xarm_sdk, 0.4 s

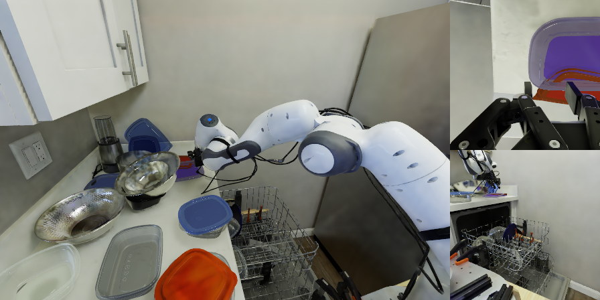R 787 418 90, 61 4 -79, -8 100 -2, 44. Camera -89 531 551, 87 -25 -42, -27 -96 1
arm.set_servo_cartesian([787.2, 418.0, 90.4, -178.9, 37.9, -174.6])
arm.set_gripper_position(428)

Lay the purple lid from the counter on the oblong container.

arm.set_servo_cartesian([817.0, 409.8, 56.9, -179.1, 36.3, -175.1])
